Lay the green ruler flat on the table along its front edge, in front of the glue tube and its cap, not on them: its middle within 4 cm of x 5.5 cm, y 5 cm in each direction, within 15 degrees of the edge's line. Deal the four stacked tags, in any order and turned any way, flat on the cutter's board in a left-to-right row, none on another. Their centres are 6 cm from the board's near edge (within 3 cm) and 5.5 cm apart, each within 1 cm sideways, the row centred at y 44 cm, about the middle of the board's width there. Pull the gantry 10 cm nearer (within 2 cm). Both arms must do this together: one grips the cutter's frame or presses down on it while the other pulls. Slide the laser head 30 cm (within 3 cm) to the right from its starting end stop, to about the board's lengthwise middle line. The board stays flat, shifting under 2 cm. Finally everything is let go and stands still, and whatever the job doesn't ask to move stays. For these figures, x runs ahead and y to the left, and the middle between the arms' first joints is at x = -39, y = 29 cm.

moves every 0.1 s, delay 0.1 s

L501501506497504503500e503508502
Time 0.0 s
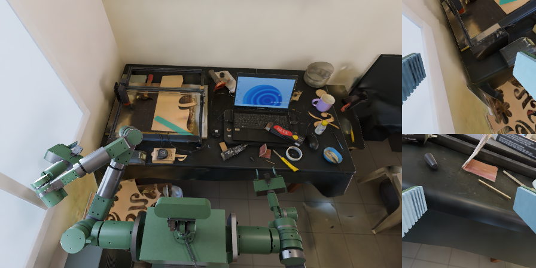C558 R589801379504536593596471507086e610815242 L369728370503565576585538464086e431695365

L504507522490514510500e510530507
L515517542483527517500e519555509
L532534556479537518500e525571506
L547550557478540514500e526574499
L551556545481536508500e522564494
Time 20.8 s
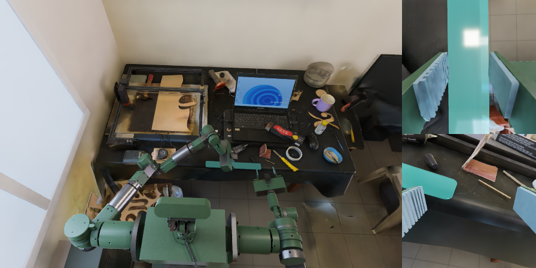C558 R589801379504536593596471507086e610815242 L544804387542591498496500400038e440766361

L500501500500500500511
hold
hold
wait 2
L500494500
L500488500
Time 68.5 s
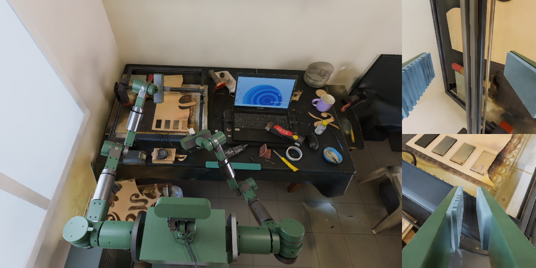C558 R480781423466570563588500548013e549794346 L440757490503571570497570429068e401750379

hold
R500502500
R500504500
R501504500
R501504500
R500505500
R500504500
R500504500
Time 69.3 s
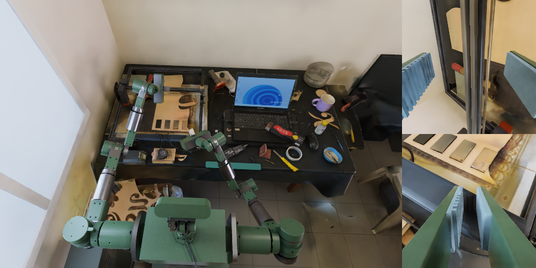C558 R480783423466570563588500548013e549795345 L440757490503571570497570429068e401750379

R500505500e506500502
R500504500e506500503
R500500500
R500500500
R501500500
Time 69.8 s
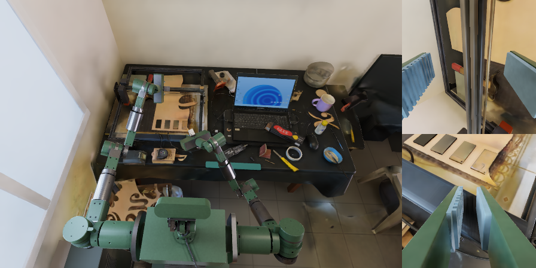C558 R480783423465569563588500548013e551795346 L440757490503571570497570429068e401750379

R501499499
hold
R500503500
R500505500
R501505500
R501504500
R500503499
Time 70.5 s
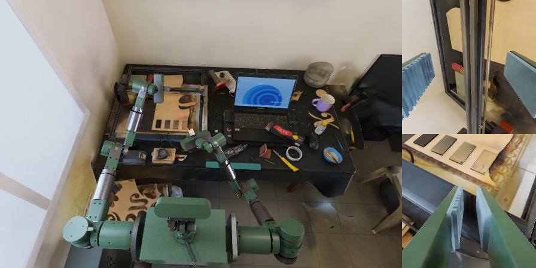C558 R479783423465568564588500548013e551796345 L440757490503571570497570429068e401750379

R500502499
R501502499
R501503500
R500503500
R501502499
R501502499
R500502499
R501502500 L500505504500500500494
R501502500 L500510508500500500494
R501503499 L500510509
R501502499 L500509508
R501502500 L500509508500500500495
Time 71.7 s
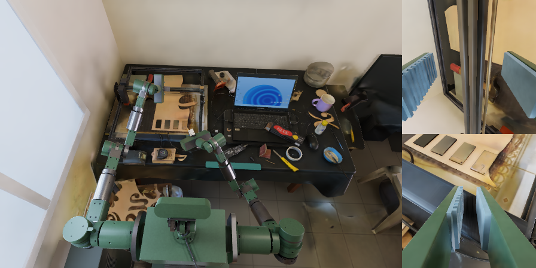C558 R479783423465568564588500548013e551796345 L440761493502571570498570429063e402750379

R501503500 L500510509500500500495
R500502499 L500510509
R500502499 L500508508
R501503500 L501504504500501501460
R501502500 L501501501500501500460
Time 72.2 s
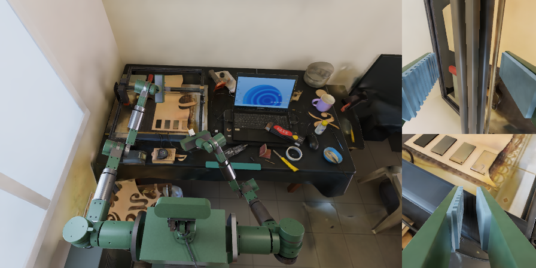C558 R479783423465568564588500548013e551796345 L440765498502571570498570429051e403749379

R501502499 L500500500500500500471
R501503499 L500499501500500500486
R501502499 L500499501500500500486
R501502499 L500499500501500500486
R501503500 L500500494
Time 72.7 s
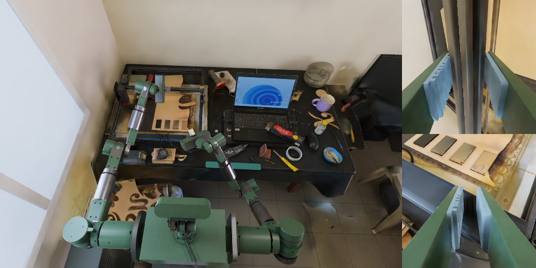C558 R479783423465568564588500548013e551796345 L440766498502572570498570428029e403749379

R501502500 L500500488
R501502499 L500500486
R501503499 L500501486
R501503499 L500501486
R501502499 L500501487
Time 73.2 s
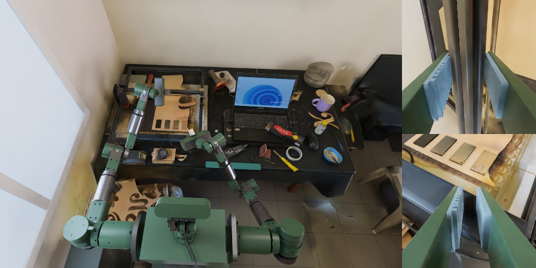C558 R479783423465568564588500548013e551796345 L440766492502571570498570429029e401755378

R501502500 L499501487
R501503500 L500500486
R501502499 L500501486
R501502499 L500501486
R501503499 L500501485
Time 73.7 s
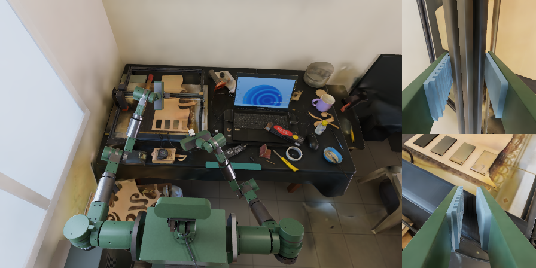C558 R479783423465568564588500548013e551796345 L439766485502571570498570429029e398761376

R500503499 L500501487
R501502500 L500501487
R501502500 L500500486
R501503499 L500500486
R501502499 L499501486
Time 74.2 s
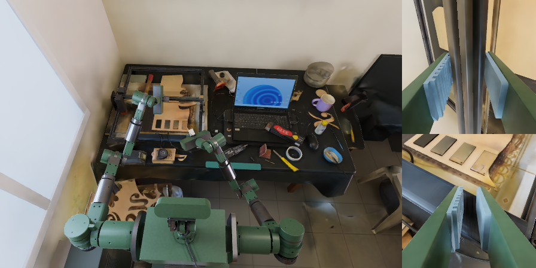C558 R479783423465568564588500548013e551796345 L439766478502571570498570429029e397765375

R501502499 L499501485
R501503499 L500500487
R501502500 L500501494500500500530
R501502499 L500501498500500500530
R501503499 L500500499499500500518
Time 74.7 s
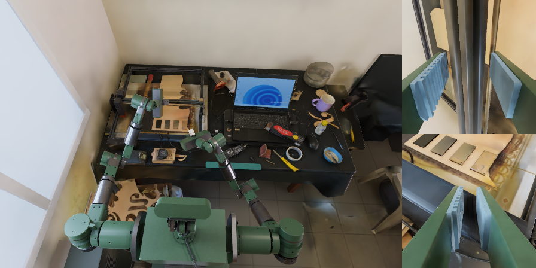C558 R479783423465568564588500548013e551796345 L439766473502571571497571429049e395768374

R501503500
R501502499
R501502499
R500503499 L500487488
R501503499 L500473477
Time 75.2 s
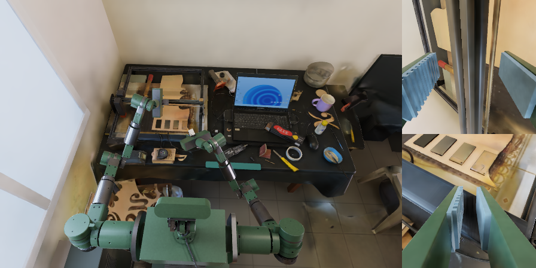C558 R479783423465568564588500548013e551796345 L439765471502571570497570429058e395767374

R501502500 L500467473
R501502500 L500467473
R501502499 L500480485501516516500
R501502499 L500494496501532532500
R501503499 L499500500500535536500
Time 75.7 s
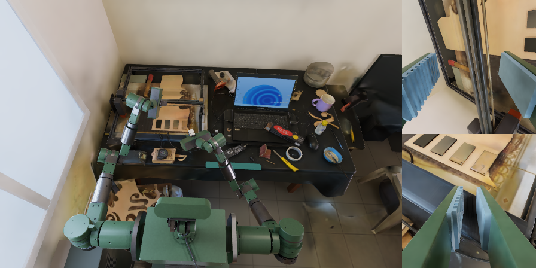C558 R479783423465568564588500548013e551796345 L439752460503571571473569433058e392762376

R501503499 L499499501500535536500
R501502500 L498498501500536536500
R501502499 L498498500500536536500
R501503499 L498499500500535536500
R501503500 L499499500500535536500
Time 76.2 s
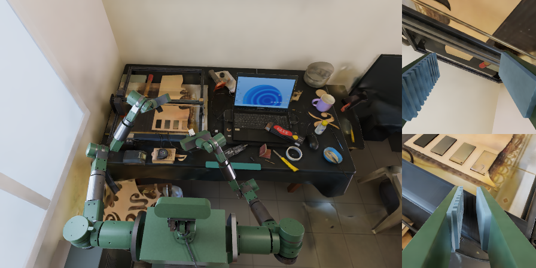C558 R479783423465568564588500548013e551796345 L439752460502571571405523480058e381754378

R500502499 L499498501500519519500
R501502499 L499498501500504504500
R501503499
R501502499
R501502499
R501503500
R501503500
R501502499
R501502499 L500498500e500501500
R501503499 L500492500502502500500e503504500
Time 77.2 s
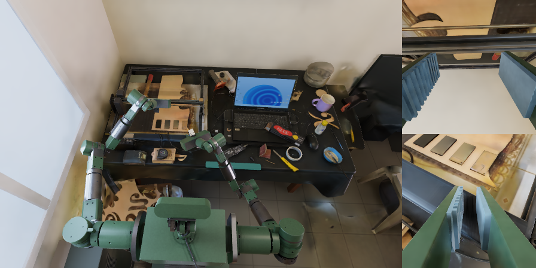C558 R479783423465568564588500548013e551796345 L439752460502571571400499504058e378750379

R501503499 L499485500503503500500e505508499
R500502499 L496480500504504500500e509510499
R500502499 L492475500505505501500e511513498
R501502499 L486473501506504501500e513514497
R501503500 L478473501506503500500e515516497
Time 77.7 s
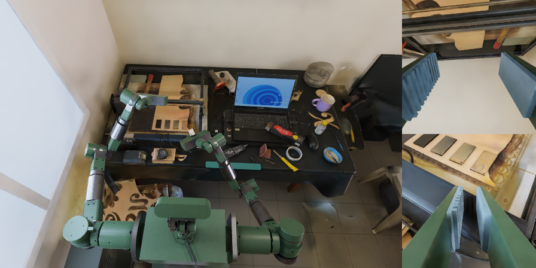C558 R479783423465568564588500548013e551796345 L436741461506565575401497510058e381754378

R501503499 L469477500504501500500e516517496
R501502499 L460483499503500500500e516517495
R501502500 L453490498502499500500e516518494
R501503499 L446501497500497499500e515518493
R501502499 L443511494498497499500e515518493
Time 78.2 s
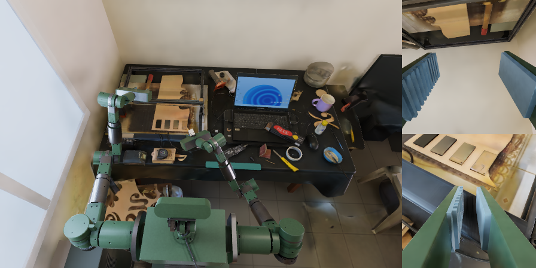C558 R479783423465568564588500548013e551796345 L415731462507560580401496512058e389763375

R501502499 L442520492496496499500e514517492
R501503499 L445528490495496499500e512515493
R501503499 L450532488494497498500e511514493
R501502500 L457534487493497498500e509511494
R501502500 L466531487494497498500e507509495
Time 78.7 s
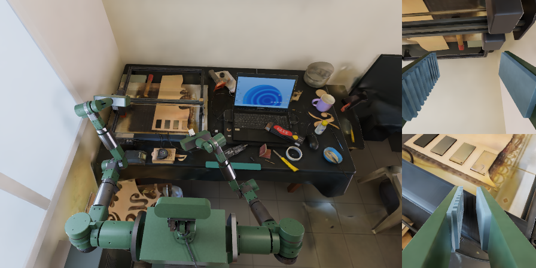C558 R479783423465568564588500548013e551796345 L386743458503566575400498506058e396770372

R501503499 L476524490495498499500e505507496
R501503499 L486515494497499499500e503504498
R501502499 L495505497e501501499
R501502499
R501503499
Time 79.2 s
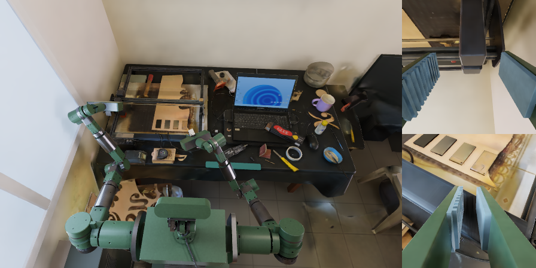C558 R479783423465568564588500548013e551796345 L377752454502570571400500504058e398773370

R501502500
R501502500
R501502499
R501503499
R501503499
R501502499
R501502499 L498504504
R501503499 L497509509
R501503500 L497507506
R501503500 L499507506
R501502499 L500509509
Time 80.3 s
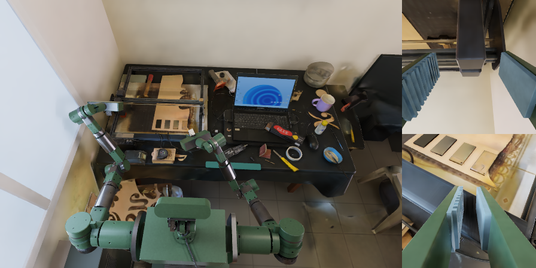C558 R479783423465568564588500548013e551796345 L377754457502570571400500503058e398774370

R501502499 L500510510
R501503499 L500510510
R501502499 L500511510
R500502499 L501509508
R501503499 L500509508
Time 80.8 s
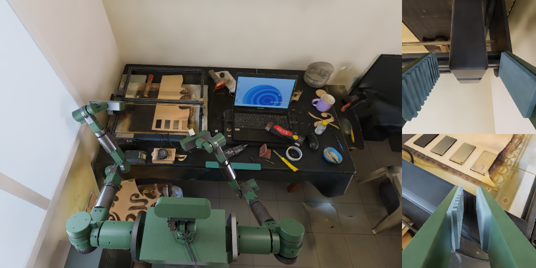C558 R479783423465568564588500548013e551796345 L376759462502570571400499504058e398776369

R501502500e505499503 L500509510
R501502499e505499503 L500508507
R501502499 L500503503500500500464
R501503499 L500500500500500500464
R501503499 L500500500500500500479
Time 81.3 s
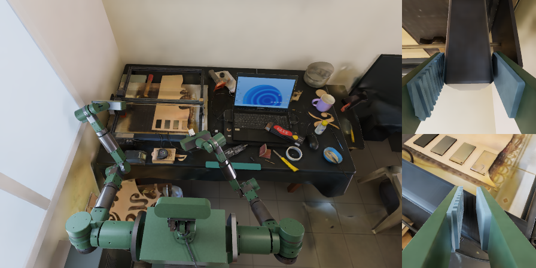C558 R479783423465568564588500548013e552795346 L376762465502570571400499504039e398777368

R501502500 L500500500500500500487
R501502499 L501500500500500500487
R500502499 L500500500500500500487
R501503500 L506500500
R501503499 L512500500
R501502499 L515500500
R501502499 L515500500
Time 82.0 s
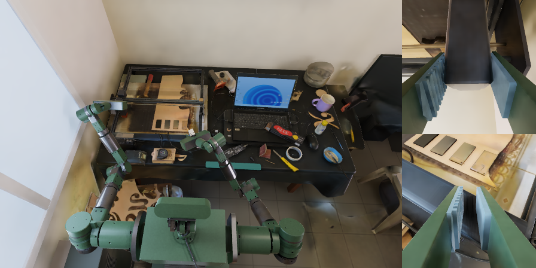C558 R479783423465568564588500548013e552795346 L379762465502570571400499503036e399777368

R501502499 L515500500
R501503500 L515500500
R501503500 L515500500
R501502499 L511500500
R501502499 L511501500
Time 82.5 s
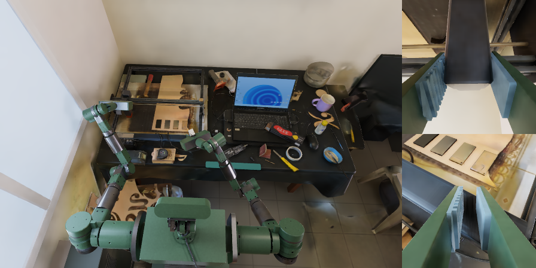C558 R479783423465568564588500548013e552795346 L386762464502570571400499503036e404777367

R501502499 L513500500
R500503499 L515500500
R500503499 L515500500
R501502500 L516500500
R501502500 L516500500
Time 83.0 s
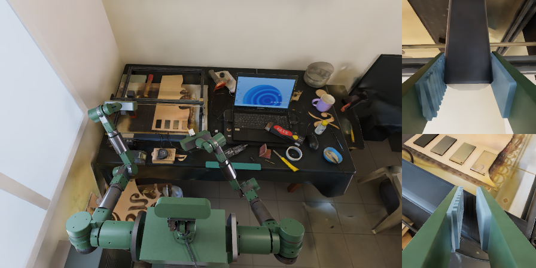C558 R479783423465568564588500548013e552795346 L393762464502570571400499503036e408778366

R501502499 L515500500
R501502499 L510500500
R501503499 L511500500
R501503499 L514500500
R500502499 L515500500
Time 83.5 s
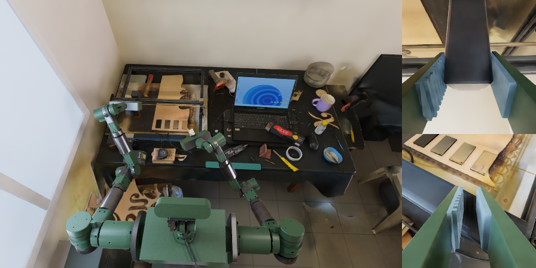C558 R479783423465568564588500548013e552795346 L399762464502570571400499503036e411778365

R501502499 L515500500
R501503499 L515500500
R501503500 L515500500
R501502499 L515500500
R501502499 L511500500
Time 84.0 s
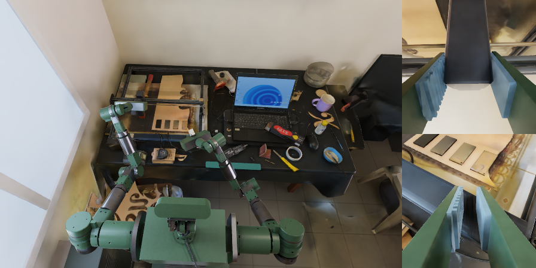C558 R479783423465568564588500548013e552795346 L406762464502570571400499503036e416778364

R501503500 L511500500
R500503499 L513500500
R500502499 L515500500
R501502499 L515500500
R501502499 L516500500
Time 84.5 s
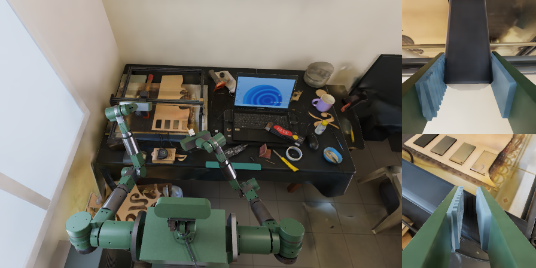C558 R479783423465568564588500548013e552795346 L413762464502570571400499503036e419778363

R501502500 L516500500
R501503499 L515500500e499501500
R501503499 L510500500e495502501
R501502500 L510500500
R501502499 L513500500
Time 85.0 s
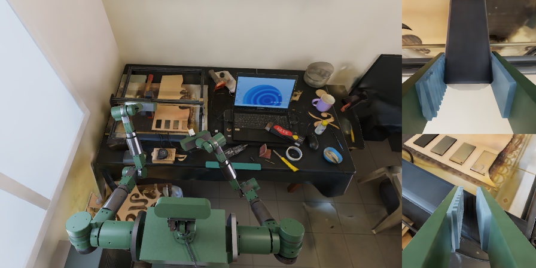C558 R479783423465568564588500548013e552795346 L419762463502570571400499503036e420778363

R501503499 L515500500
R500502499 L515500500
R500502499 L516500499
R501503499 L515500499e497500501
R501503499 L515500500e495500502
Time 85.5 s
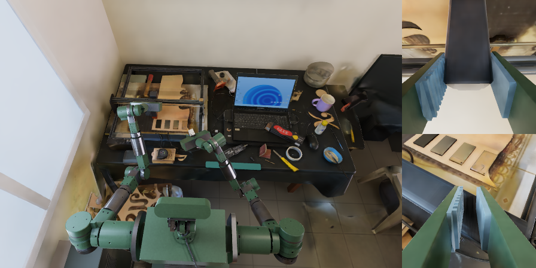C558 R479783423465568564588500548013e552795346 L427762463502570571400499503036e424777362

R501502500 L509500500
R501502500 L510500500
R501502499 L513500500
R501502499 L516500500
R500503499 L516500500e498499502
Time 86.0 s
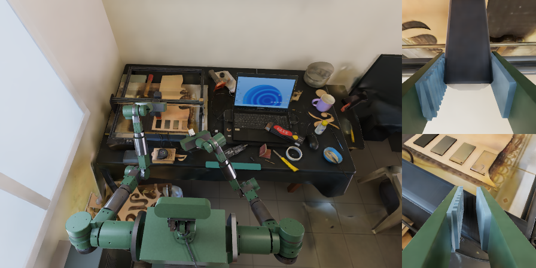C558 R479783423465568564588500548013e552795346 L433762463502570571400499503036e424777362

R501503499 L515500500e496499502
R501502499 L514500500
R501502499 L515500499
R501503500 L511500500
R500502499 L510500500e496498503
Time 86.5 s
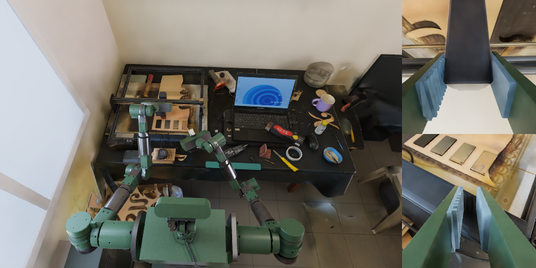C558 R479783423465568564588500548013e552795346 L440762463502570571400499503036e425777362

R501502499 L513500500e495498503
R501503499 L514500500
R501503499 L515500500
R501502500 L515500500
R501502499 L516500499
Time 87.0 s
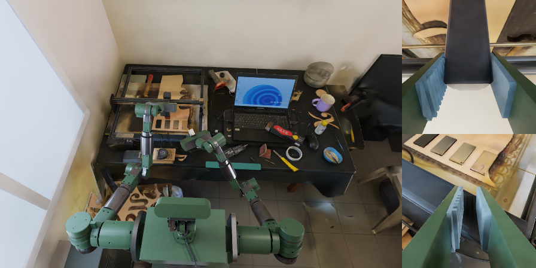C558 R479783423465568564588500548013e552795346 L447762463502570571400499503036e425776363

R501502499 L516500499e498496503
R501503499 L510500500e493497505
R500503499 L503500500500500500521
R500502500 L501499500500500500521
R501502499 L501500500500500500511
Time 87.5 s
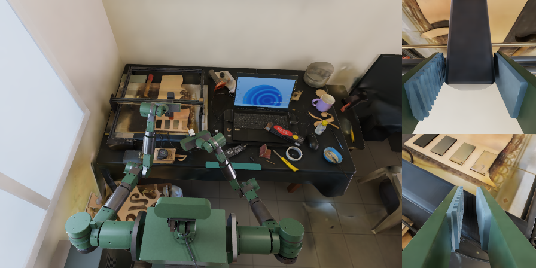C558 R479783423465568564588500548013e552795346 L452762462502570571400500503051e425774363

R501503499
R501503500
R501502499
R510486491500500500518 L500484487500500500508
R519471483500500500518 L500469474500500500508
R522463482500500500526 L501462470500500500510
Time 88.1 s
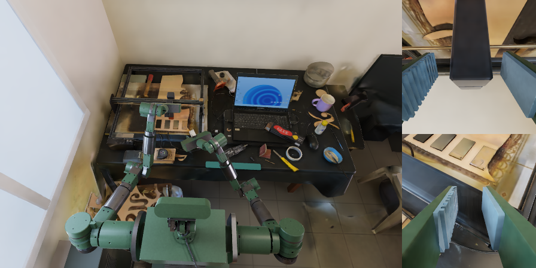C558 R482782420466570563588500548028e552794347 L452759458502571570400500503063e426773364

R521461481500500500520 L500463470500500500508e497483510
R521462481500500500526 L500462470501500500511e496481511
R521462481500500500519 L499462470501500500509
R512477490500500500506 L500478483
R503493498 L501493496
